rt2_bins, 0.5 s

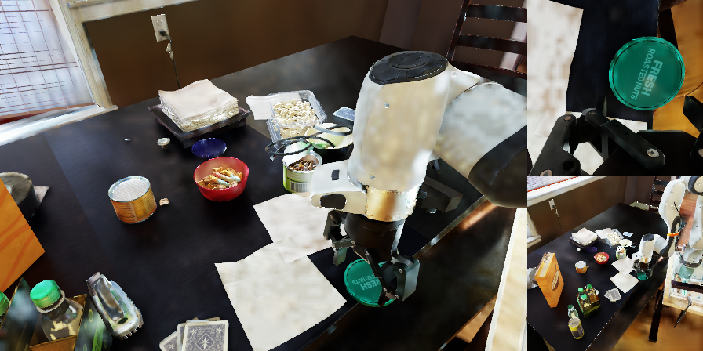R 303 143 24, 0 1 -100, -94 34 0, 88. Camera 219 491 493, 48 -63 -61, -82 -58 -4

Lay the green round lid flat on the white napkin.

0 128 128 128 128 128 128 0
